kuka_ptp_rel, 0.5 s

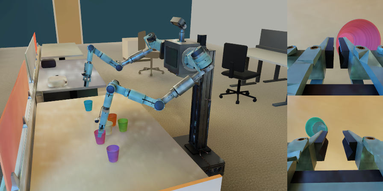R joints 148 -69 -68 -65 17 116 -22, 736 -432 204, 22 17 -96, 29 -95 -10, 25. L joints 34 91 -80 -59 -21 94 -15, 752 276 87, 23 -17 -96, -26 -96 10, 8. Torso joints 610. Base. Head 0 51. Camera 975 1739 884, -32 -88 -34, -94 34 0

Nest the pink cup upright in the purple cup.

R: GRIP(26.3)
L: PTP_REL {A1 -0.69, A2 -0.05, A3 0.00, A4 -1.02, A5 -0.03, A6 1.73, A7 -0.20}
L: GRIP(0.0)
